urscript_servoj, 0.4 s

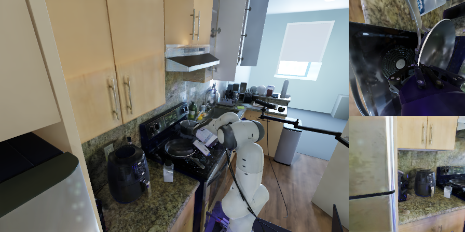R joints -35 5 -13 -131 53 150 -1, 438 -416 153, 54 -1 -84, 84 -3 54, 5. Camera 24 671 986, 44 -80 -40, -88 -48 0
servoj([-0.6140, 0.0908, -0.2210, -2.2820, 0.9326, 2.6102, -0.0248])
rq_move(240)

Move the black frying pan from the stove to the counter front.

servoj([-0.5933, -0.1525, -0.1871, -2.5021, 0.7481, 2.7953, 0.4021])
rq_move(254)
